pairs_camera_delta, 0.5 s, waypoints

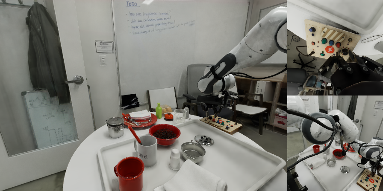R 455 136 863, 17 91 37, -74 -13 67, 38. Camera 415, -3 -97 -25

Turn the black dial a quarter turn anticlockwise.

position x=-2 y=+3 z=+3 rotation rx=+0.4 ry=-1.1 rz=+0.8 grip=+1
